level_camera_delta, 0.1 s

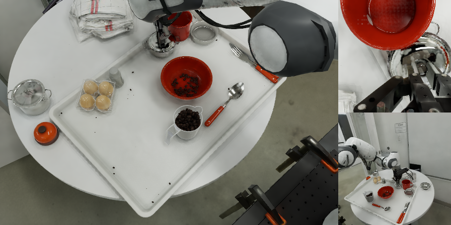R -26 764 674, 0 100 0, 36 0 -93, 15. Camera 828, 0 89 46, 100 0 0

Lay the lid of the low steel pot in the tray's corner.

R494455482500500499485
